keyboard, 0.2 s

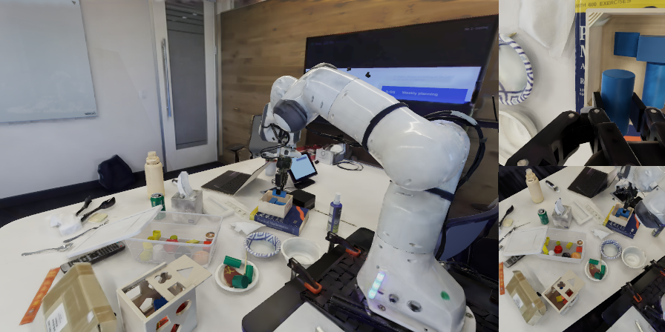R 157 499 1064, -15 94 -32, 41 35 84, 29. Camera 650, 1 33 94, 100 -3 0

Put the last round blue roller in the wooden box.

> a1 f19 s2 e1 x29
